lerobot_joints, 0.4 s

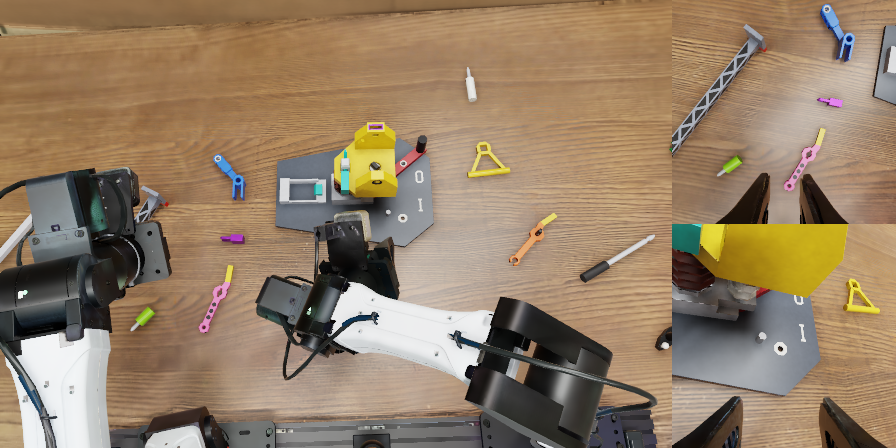R joints 64 110 70 -55 55 63, 272 -13 102, 74 -37 -57, -11 -90 43, 39. L joints 10 63 68 -69 1 -1, 246 286 237, 45 6 -89, 15 -99 0, 17. Camera 34 27 900, 33 2 -94, -4 -100 -4
{"right_j1.pos": 64.2, "right_j2.pos": 110.0, "right_j3.pos": 70.2, "right_j4.pos": -55.0, "right_j5.pos": 55.1, "right_j6.pos": 62.9, "right_grip.pos": 42, "left_j1.pos": 9.7, "left_j2.pos": 63.2, "left_j3.pos": 68.2, "left_j4.pos": -68.6, "left_j5.pos": 0.7, "left_j6.pos": -0.9, "left_grip.pos": 18}

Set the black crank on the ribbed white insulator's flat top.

{"right_j1.pos": 63.2, "right_j2.pos": 100.4, "right_j3.pos": 65.0, "right_j4.pos": -66.5, "right_j5.pos": 46.3, "right_j6.pos": 65.1, "right_grip.pos": 42, "left_j1.pos": 9.7, "left_j2.pos": 63.2, "left_j3.pos": 68.2, "left_j4.pos": -68.6, "left_j5.pos": 0.7, "left_j6.pos": -0.9, "left_grip.pos": 17}
